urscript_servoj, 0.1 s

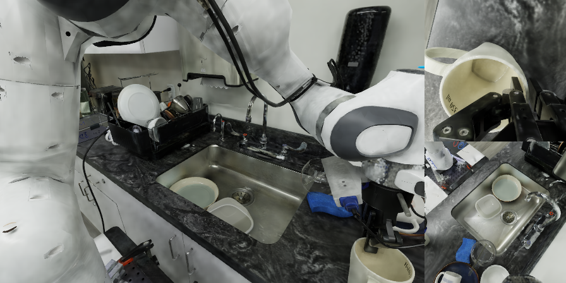R joints -13 17 -31 -118 9 134 17, 436 -407 97, 0 -6 -100, 92 39 -2, 14. Camera 4 -368 498, 66 60 -44, 66 -75 -5
servoj([-0.2242, 0.2961, -0.5360, -2.0530, 0.1592, 2.3448, 0.2966])
rq_move(213)

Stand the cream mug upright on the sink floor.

servoj([-0.2264, 0.3117, -0.5355, -2.0390, 0.1668, 2.3447, 0.2840])
rq_move(254)
